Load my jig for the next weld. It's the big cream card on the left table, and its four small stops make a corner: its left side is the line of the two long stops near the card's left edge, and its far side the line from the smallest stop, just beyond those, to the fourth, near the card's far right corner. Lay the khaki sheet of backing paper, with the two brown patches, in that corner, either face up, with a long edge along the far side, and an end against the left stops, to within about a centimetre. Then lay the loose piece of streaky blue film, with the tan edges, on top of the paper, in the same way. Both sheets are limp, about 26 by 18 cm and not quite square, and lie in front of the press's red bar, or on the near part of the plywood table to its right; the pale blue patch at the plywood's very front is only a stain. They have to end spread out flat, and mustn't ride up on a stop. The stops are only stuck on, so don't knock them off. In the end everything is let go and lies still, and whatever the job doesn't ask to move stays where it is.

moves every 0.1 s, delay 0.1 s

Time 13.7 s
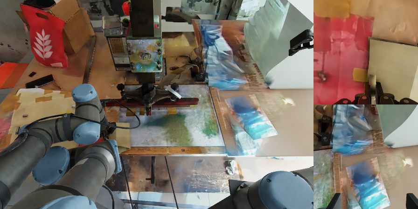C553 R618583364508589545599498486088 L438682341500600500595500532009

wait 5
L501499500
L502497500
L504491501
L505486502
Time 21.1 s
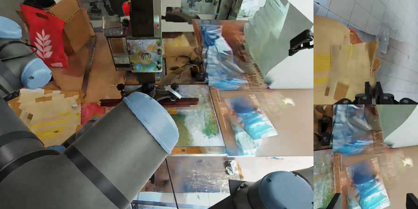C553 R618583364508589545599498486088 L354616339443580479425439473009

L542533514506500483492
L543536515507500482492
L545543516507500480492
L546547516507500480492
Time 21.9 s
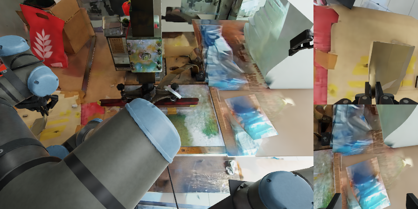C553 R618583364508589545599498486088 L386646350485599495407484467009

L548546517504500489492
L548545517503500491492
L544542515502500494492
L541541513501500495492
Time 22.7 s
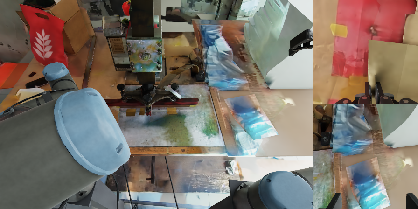C553 R618583364508589545599498486088 L414675360500600500406500466009

L512517503
L508512501
L503505500
L501503500
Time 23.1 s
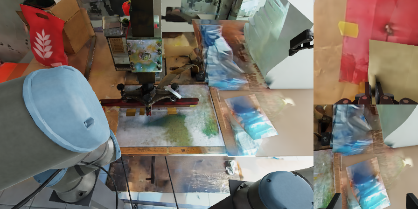C553 R618583364508589545599498486088 L417680362500600500406500466009

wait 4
L500498499
L499496499
L497492498
L495488499
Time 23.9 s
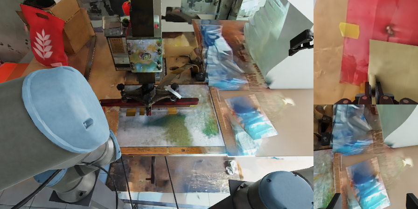C553 R618583364508589545599498486088 L417679361500600499406500466009

L493481498
L491477498500501500492
L488471497500501501492
L486468496500502502492
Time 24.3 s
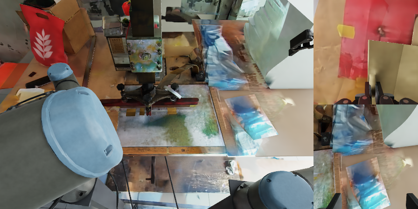C553 R618583364508589545599498486088 L414671360500600499406500467009

L482463495500502504492
L479461494499502506492
L475460493498502508492
L474460492498502509492
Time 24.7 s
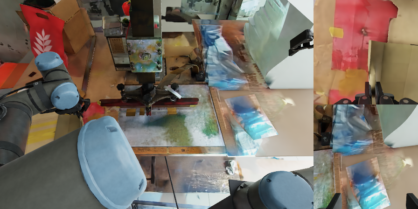C553 R618583364508589545599498486088 L407657358493600498405493469009

L471460490497502511492
L469460489497502513492
L466461489496503515492
L465462489496504516492
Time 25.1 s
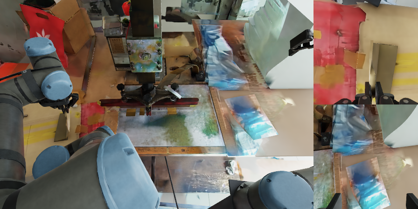C553 R618583364508589545599498486088 L396643354478597495407477473009

L464463488496503516492
L463463487496503517492
L462466487496503516492
L461467487496503516492
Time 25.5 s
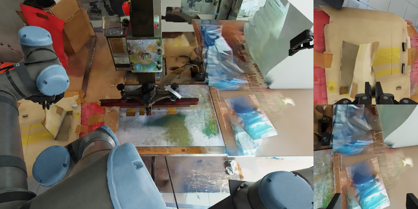C553 R618583364508589545599498486088 L383630350458590491412457478009

L460470487496502515492
L460472486496502515492
L460476486496501514492
L461478486496501513492
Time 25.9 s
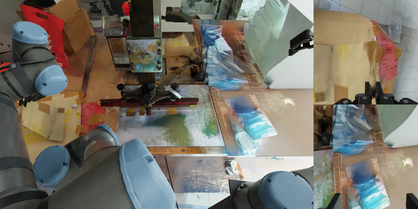C553 R618583364508589545599498486088 L369620345442580488422440483009

L462481487497501511492
L464484487497501510492
L469488488498501508492
L472489490498500507492
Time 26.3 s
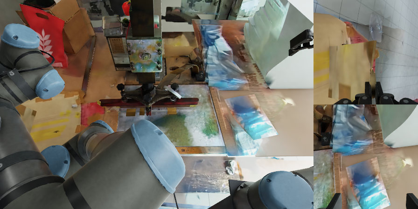C553 R618583364508589545599498486088 L356613341431571486430430486009

L478492492499500505492
L482494494499500504492
L489496495
L493497497499500502492
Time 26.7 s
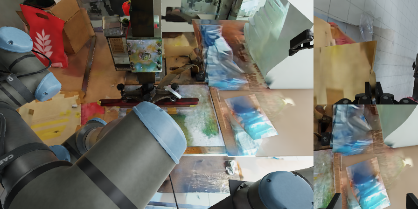C553 R618583364508589545599498486088 L349611338427567485434426487009

L497499499
hold
hold
hold
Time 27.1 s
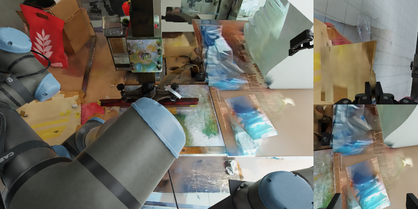C553 R618583364508589545599498486088 L348610338427566485435425487009

hold
hold
hold
hold
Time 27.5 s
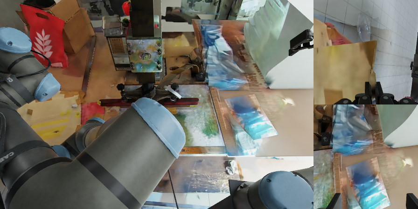C553 R618583364508589545599498486088 L348610338427566485435425487009

hold
hold
hold
hold
